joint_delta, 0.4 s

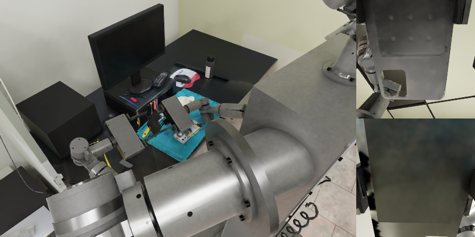R joints 126 -105 -56 -32 59 78 37, 454 113 181, 0 100 9, -91 4 -42, 73. L joints 57 104 -118 -88 -55 104 -83, 444 138 216, 0 -100 -8, 91 -3 42, 96. Camera -153 475 958, 53 -44 -72, -63 -78 1

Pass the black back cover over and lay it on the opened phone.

R500500500500500500500460 L470435494406416579362499
